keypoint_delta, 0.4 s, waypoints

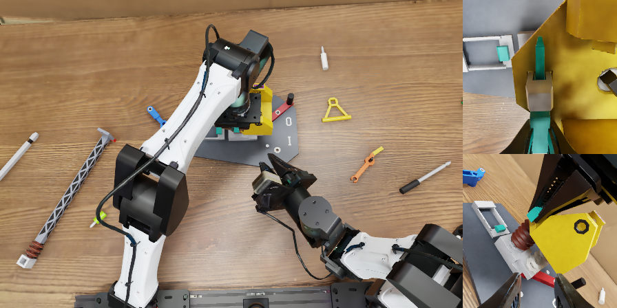R 49 777 249, -49 20 85, 59 -64 49, 26. L -17 778 334, 0 100 -2, 100 0 -5, 11. Camera 900, -3 94 33, 100 4 0

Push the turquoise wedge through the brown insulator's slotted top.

R489470499520475519497513494 L500492499517500502487501503
